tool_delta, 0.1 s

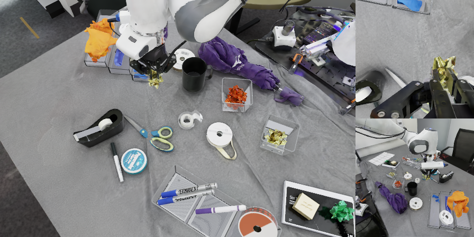R -69 633 470, -2 100 0, 100 2 9, 16. Camera 777, 0 89 46, 100 0 0

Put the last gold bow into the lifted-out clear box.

R479567482498500496485
